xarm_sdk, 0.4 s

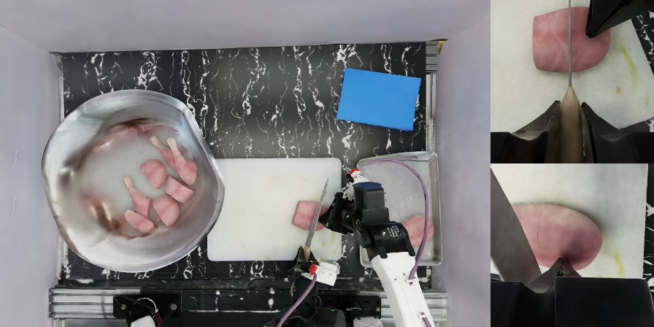R 285 -218 57, 8 28 -96, -29 -91 -29, 0. L 195 -161 84, 79 -24 -57, -30 -96 -1, 20. Camera 455 0 852, -2 1 -100, 0 -100 -1
right.set_servo_cartesian([284.9, -217.7, 56.7, -162.9, 0.5, -17.3])
right.set_gripper_position(0)
left.set_servo_cartesian([195.3, -161.3, 83.6, -179.5, -55.2, -17.6])
left.set_gripper_position(192)

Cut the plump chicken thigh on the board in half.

right.set_servo_cartesian([284.1, -218.2, 47.9, -163.2, 0.9, -18.3])
left.set_servo_cartesian([193.8, -158.7, 78.6, -178.2, -54.7, -18.3])
left.set_gripper_position(0)
